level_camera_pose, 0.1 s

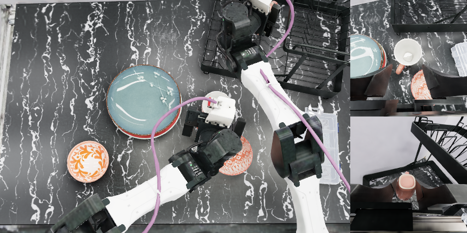R 250 865 532, 61 14 78, 79 -13 -60, 56. L 101 919 226, 20 51 84, 97 0 -23, 90. Camera 1025, 0 97 25, 100 0 0
R563716383561514578579487440056 L525730306520551584597500477090

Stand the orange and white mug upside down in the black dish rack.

R566720385562514577578487439015 L527732311520551584597500477090
